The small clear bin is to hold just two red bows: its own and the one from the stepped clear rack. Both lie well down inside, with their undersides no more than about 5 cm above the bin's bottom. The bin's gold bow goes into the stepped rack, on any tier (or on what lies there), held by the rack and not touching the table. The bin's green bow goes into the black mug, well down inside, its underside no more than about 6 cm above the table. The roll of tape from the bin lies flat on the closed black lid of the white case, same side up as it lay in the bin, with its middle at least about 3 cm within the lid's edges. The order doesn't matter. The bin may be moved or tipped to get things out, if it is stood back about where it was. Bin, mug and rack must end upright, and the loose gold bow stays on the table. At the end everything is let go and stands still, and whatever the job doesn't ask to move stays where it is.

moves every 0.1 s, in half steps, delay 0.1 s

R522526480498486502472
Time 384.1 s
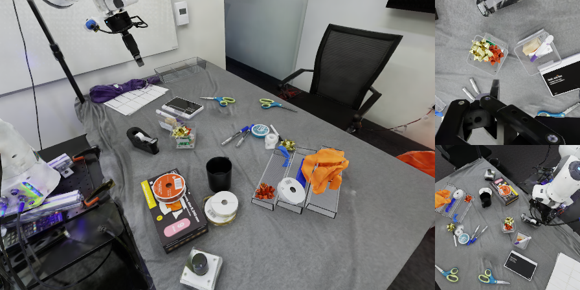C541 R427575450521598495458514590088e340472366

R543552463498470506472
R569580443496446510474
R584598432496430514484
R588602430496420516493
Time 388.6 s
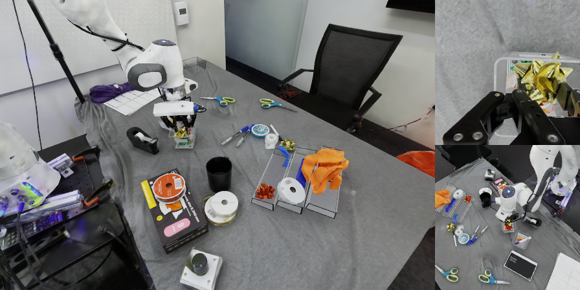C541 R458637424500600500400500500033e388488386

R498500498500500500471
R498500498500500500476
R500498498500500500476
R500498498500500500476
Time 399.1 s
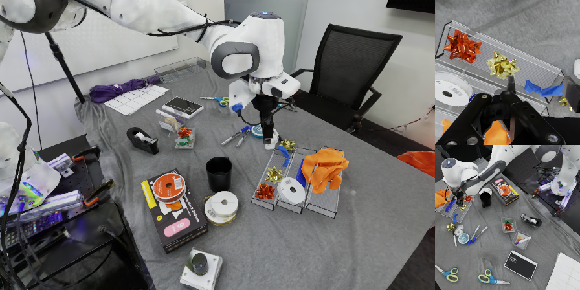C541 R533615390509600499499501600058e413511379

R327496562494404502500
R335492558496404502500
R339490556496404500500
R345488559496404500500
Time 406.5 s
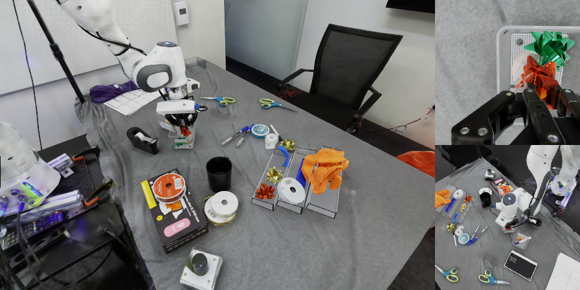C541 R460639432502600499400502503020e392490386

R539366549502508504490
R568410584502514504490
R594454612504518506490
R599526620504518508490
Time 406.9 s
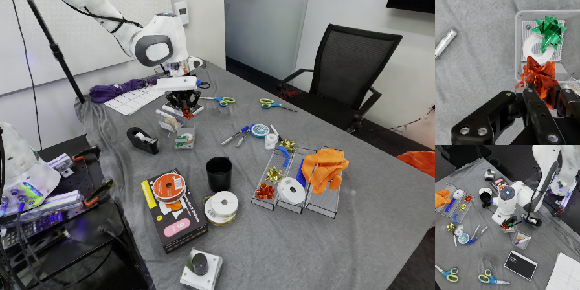C541 R466620438504600498400504506020e386486384

R599586620502518508490
R576642590502516508490
R555674559500514508490
R539658535500508506490
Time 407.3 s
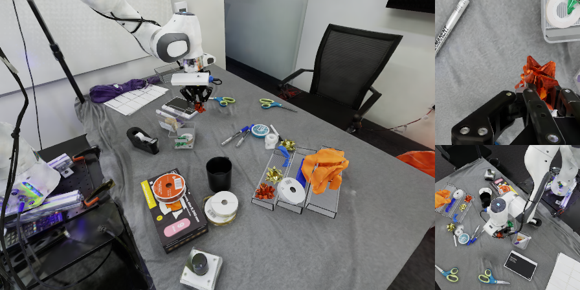C541 R475627451502600499401502514019e395495390

R535630525
R532588523
R530560521
R528536521
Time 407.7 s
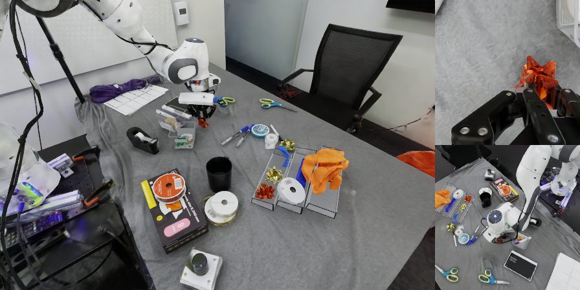C541 R477646452499600499401499517019e404507395

R524522519
R522514516502502496540
R520514514502502496540
R518514514500500498540
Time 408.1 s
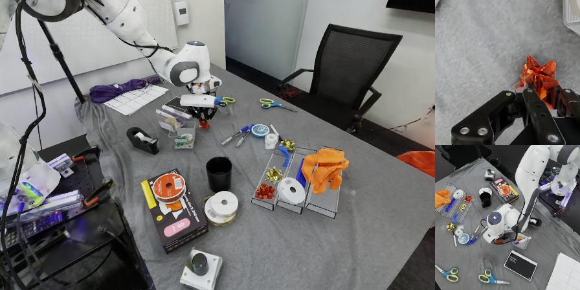C541 R478647453499600499401499517024e405509396

R518514512500500498540
R516514512500500498539
R510512508500500500530
R506508504500500500521
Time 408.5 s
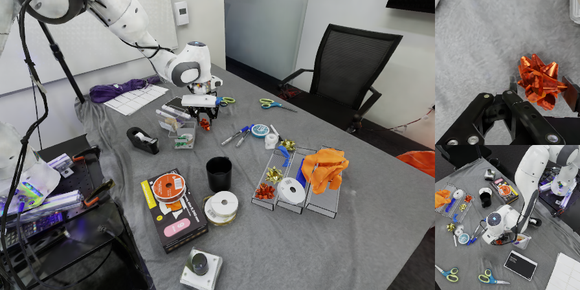C541 R479648454500600499401500517059e406510397

R504502502500500500512
hold
R500496498
R496496498
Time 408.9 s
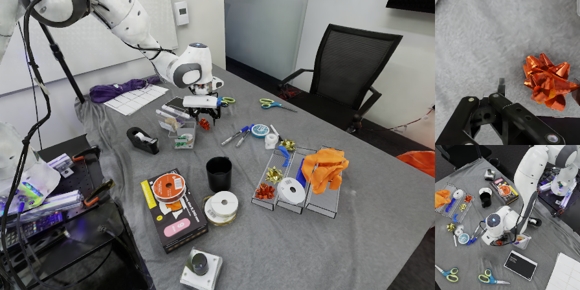C541 R480649455500600499401500517076e406512397

R496498498
R496498498
R496498498
R496498498
R496498498
R496498498
R496498498
R496498498
R496498498
R496498498
R496498496
R496498496
R496496498
R496496498
R498496498
R498496498
R498496498
R498496498
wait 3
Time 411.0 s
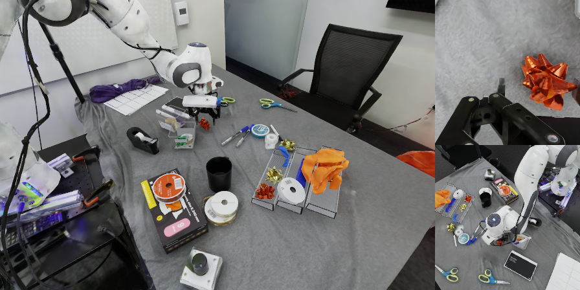C541 R480649455500600499401500517076e406511397

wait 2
R500482500
R502462500
R500414500500506500460
R500372500502510500460
R475356475502528500460
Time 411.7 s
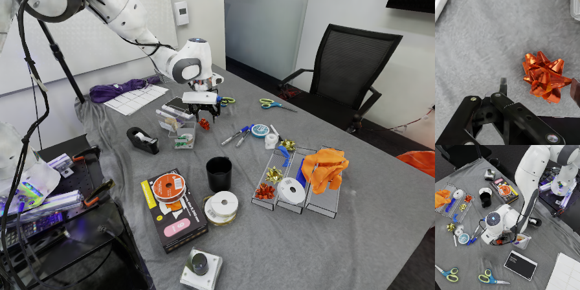C541 R481643454501600498402501518068e404508396

R449356451502544502460
R410404412504556502470
R385448383504562504479
R386500385506554502488
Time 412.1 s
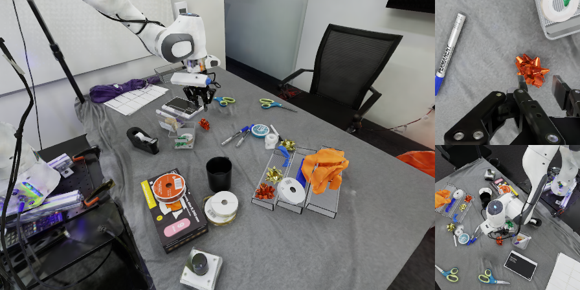C541 R476624447501600497407502538031e395495391

R406534404508544500500
R441534445508528498500
R470522477508518496500
R494506500508510496500
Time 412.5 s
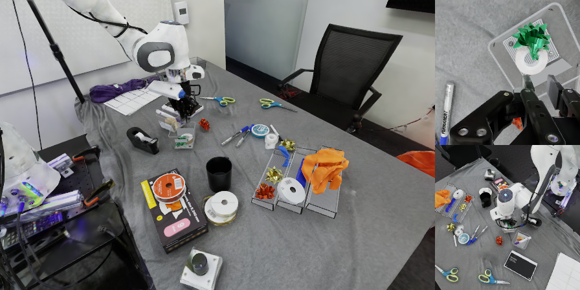C541 R462627432498600496417501556023e387486385

R508496512508506496500
R512494514508504496500
R512494514508502496500
R510496510506502496500
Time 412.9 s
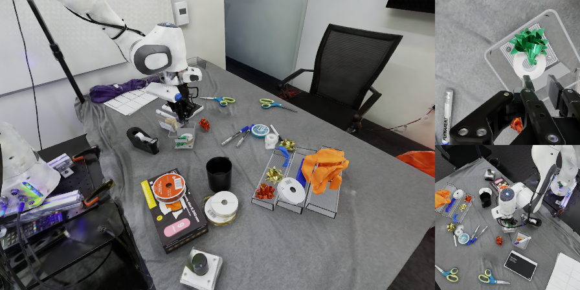C541 R461628432499600497419501558023e386486385

R506498506
hold
hold
hold
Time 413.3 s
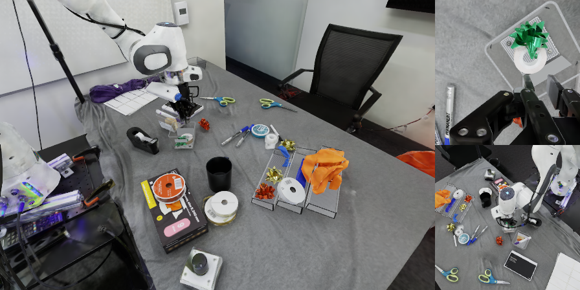C541 R462627433500600499419501559023e386486385

hold
R492524496510490494500
R484548492518482488500
R484574490516484490500
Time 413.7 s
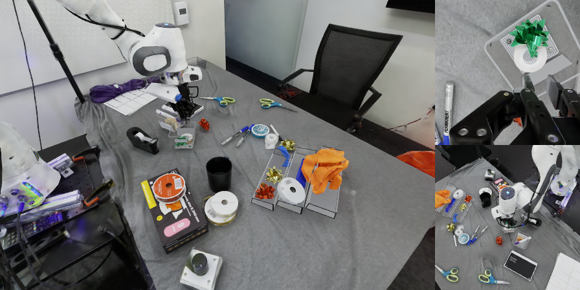C541 R462628433502600502418501557023e386486384

R486592492512490494500
R496586500506494498500
R502576510
R504562512
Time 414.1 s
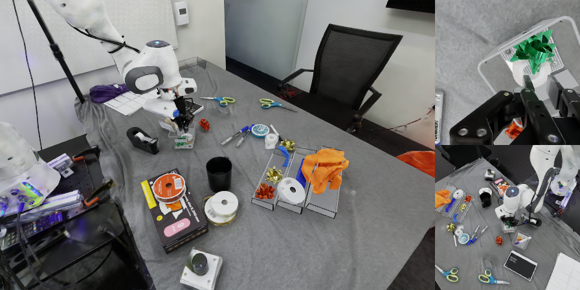C541 R459638431506600507415501553023e390488384

R504550512
R506534508
R506524504
R506518500
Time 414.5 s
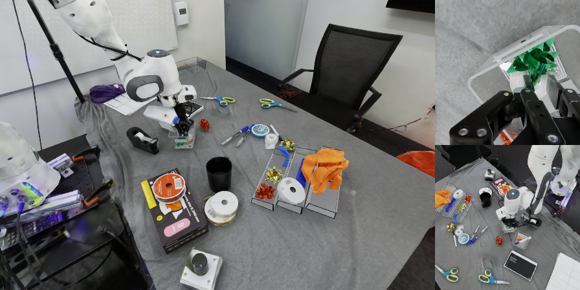C541 R458644430506600508415501553023e393491386

R504514496
R504514498
R502514500
R502514504502498502476
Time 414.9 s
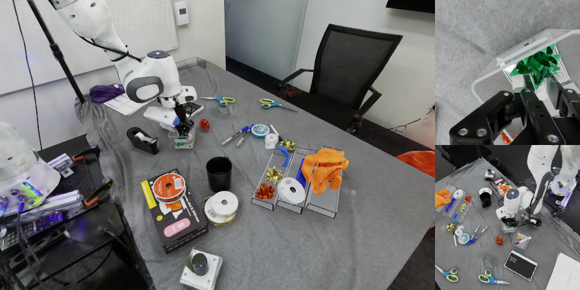C541 R458644429506600508415501553023e394491385

R502514506502498502476
R502514506502498502479
R502514506500500502489
R502512506
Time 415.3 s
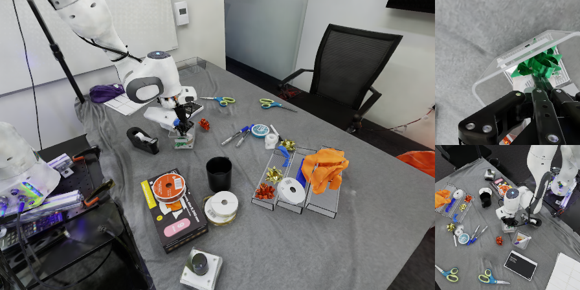C541 R458644429506600508415501552004e394491385

R504510506
R506508506
R506508506
R506506504
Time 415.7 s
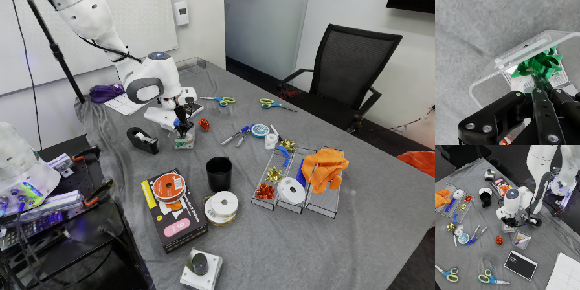C541 R458645429505600508415500552004e394492385

R504504502
R502504500
R500504500
R500504500
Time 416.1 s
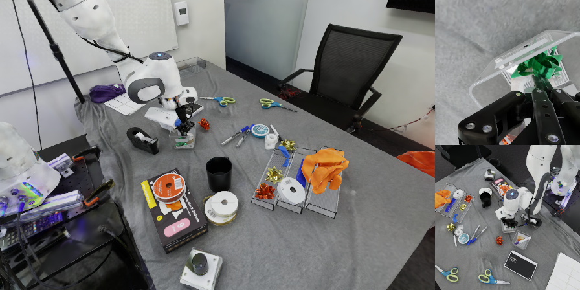C541 R459645430505599508415500552004e395492385

R498504500
R498504500
R498504500
R498504500
R498504500
R498504500
R498486498
R496470496
R494424492
R490380488
R488332482500508498496
R485302476502516496496
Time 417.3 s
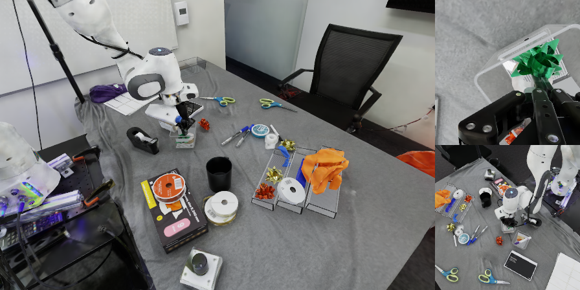C541 R461639431506599509415500552004e392489383

R503322438504532492496
R520358402504544490496
R543412369506554488496
R559454351508562488496
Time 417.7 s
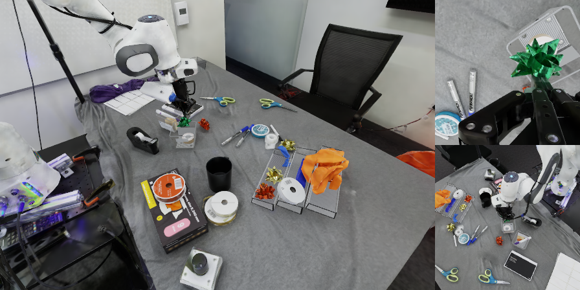C541 R467616425514598511423503564004e379480376

R571478352512566486496
R579486358514570482496
R583490366514568480496
R587492370514568480496
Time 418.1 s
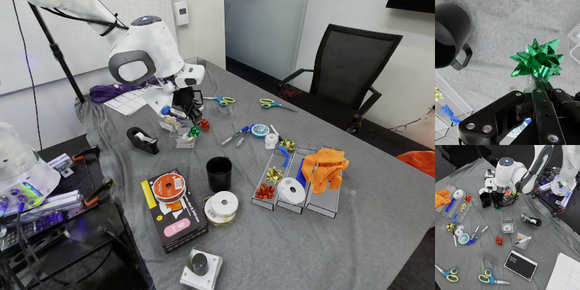C541 R481613402525596510447505585004e378479371

R591494372514562482496
R597494374514558484496
R592496390510546486496
R584500408508536490496
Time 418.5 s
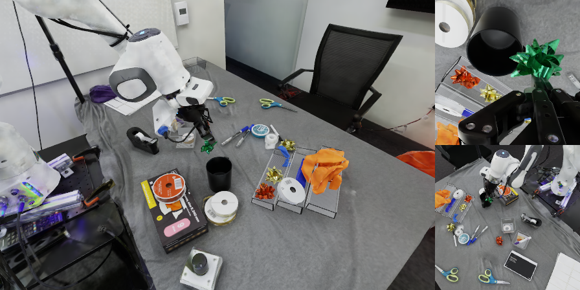C541 R494613381536593506475503597004e384481368

R557500445506524494496
R533496477506514496496
R516492498504508496496
R506488506504506496496
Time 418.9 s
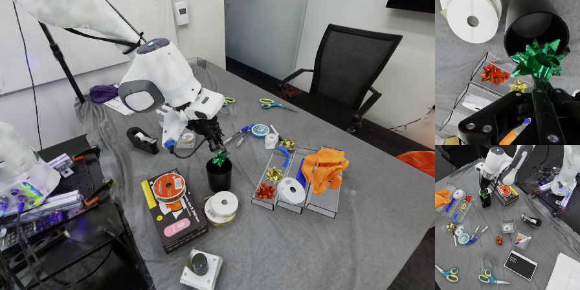C541 R502614371539592504486502599004e389484366

R502486508504504498496
R500486506
R500486504
R498488502
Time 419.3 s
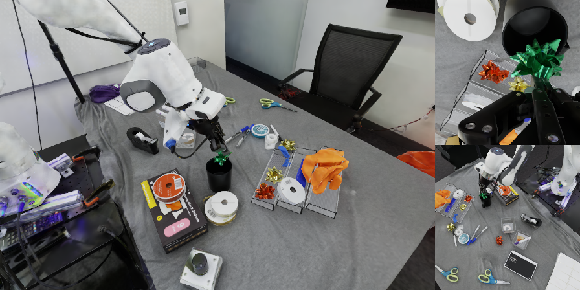C541 R503614371540592504487501599004e390485366

R496490500
R494492500
R494494500
R492496500
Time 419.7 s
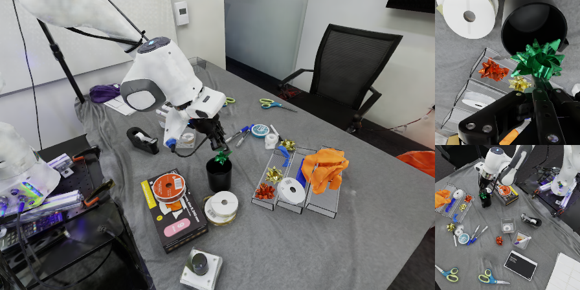C541 R504613371540591505488500599004e390485366

R492498500
R490500500
R490502500
R492502500
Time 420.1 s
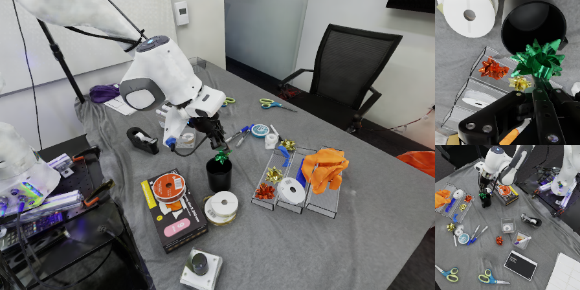C541 R503612372540591505488500599003e389484366

R496502500
hold
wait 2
R498524498
R498550494
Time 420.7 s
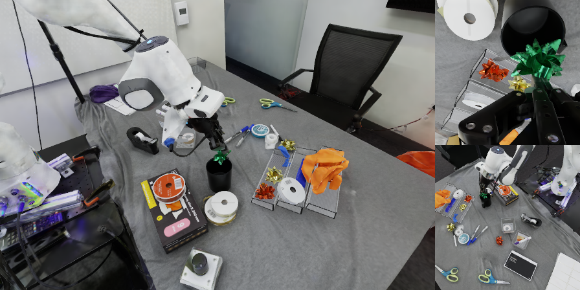C541 R502613371540592505488500599003e389484366

R496572494
R502588492
R508584492496498496497
R512576494496498494497
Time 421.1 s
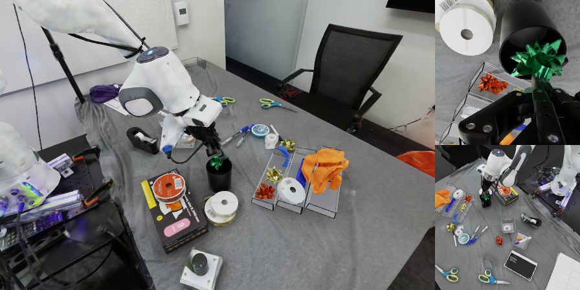C541 R499620371537593505489498599003e392486365

R514564496496498492497
R516556496496496492497
R516554496498496494497
R514554494498496494497
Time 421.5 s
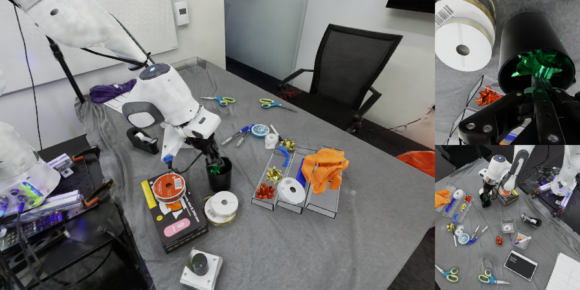C541 R498628371537593505490499599003e397490364

R516542494496496494497
R520530494496496492497
R522520496496496492524
R522514498496496492524
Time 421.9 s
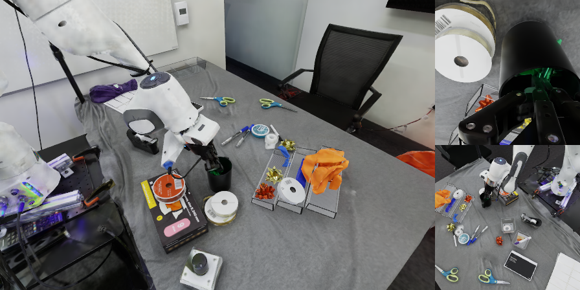C541 R497633371537593505490499599004e400492363

R522512496496496494522
R522514496496496494513
R518514498498496496500
R514512498
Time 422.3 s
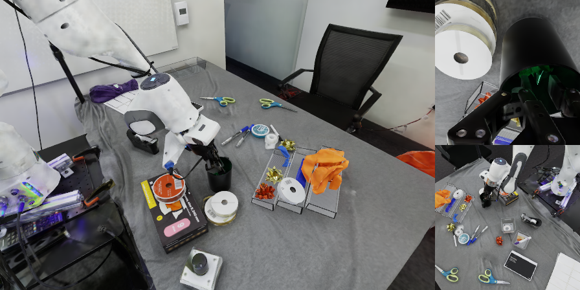C541 R499633371539592505489500599027e401493363

R508508498
R504502500
hold
R500496500
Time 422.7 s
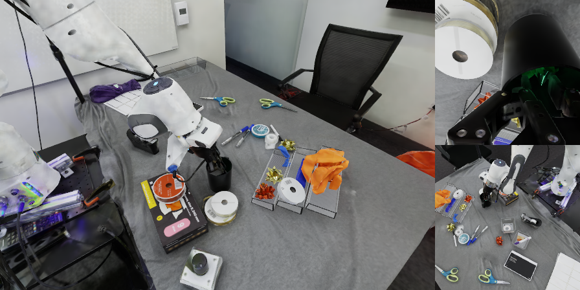C541 R500635370540592505488500599027e402495363

R498496500
R496496500
R496496500
R496496500
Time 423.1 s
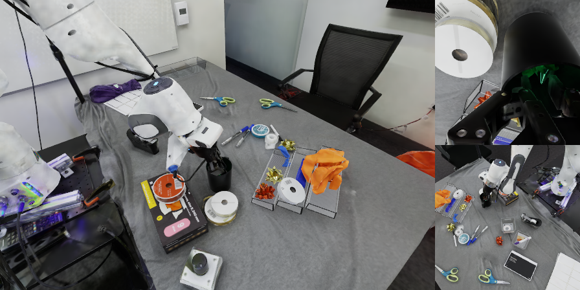C541 R501634370540592505488500599027e402495363

R496496500
R496498500
R496498500
R496498500
R496498500
R496498500
R496498500
R496498500
R496498500
R496498500
R496498500
R496498500
R496498500
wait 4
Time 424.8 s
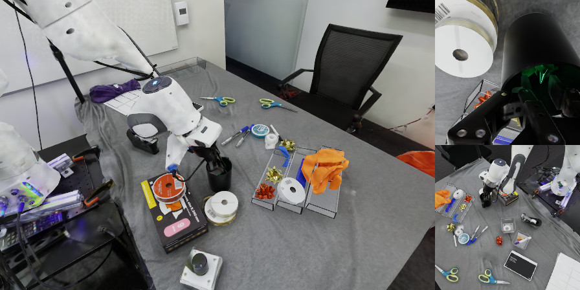C541 R500634370540592505488500599027e402494363

hold
R500482500
R498464500
R494420506500504500500
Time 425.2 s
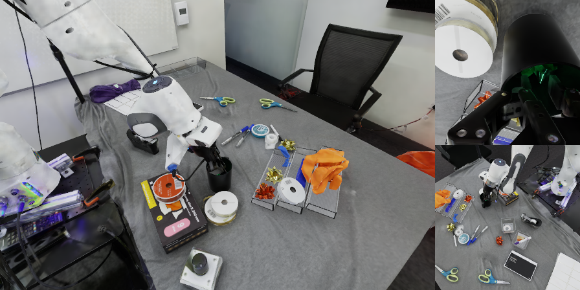C541 R500633371539592505488500599027e401493363

R486382510500508502500
R457396549502522508500
R453424557504522508500
R428458596506532512500
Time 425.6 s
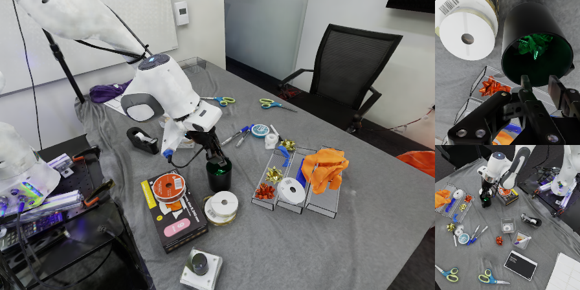C541 R499621372538593504492499600027e392487367

R411486616506546518500
R401498628505558524500
R399498640507568526500
R399496644507572526500
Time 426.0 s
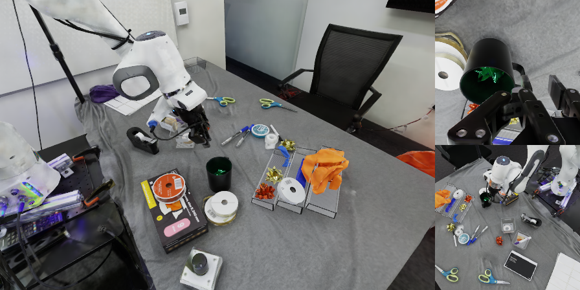C541 R485618390527596501514495599027e382482377

R403492638507574526500
R409490632507574526500
R417502628505570524500
R425516628506566522500
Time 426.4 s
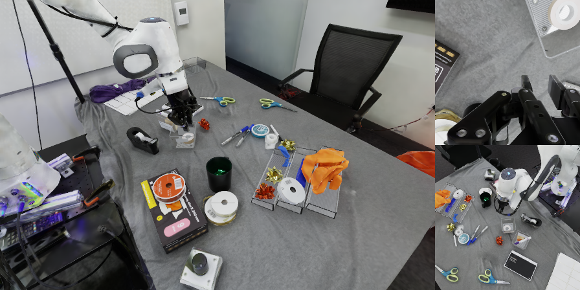C541 R467619412510599499548496588027e375480383

R450548603504554516500
R472576573502542512500
R501570538500528506500
R520556518496518502500
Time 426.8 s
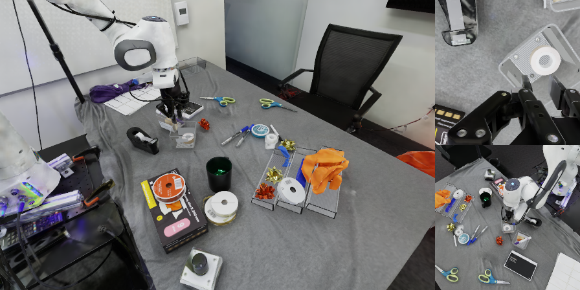C541 R455623426499600502568500573027e374481388

R532532511496512496500
R534516513498508494500
R532510513500506494500
R532508513500506494500
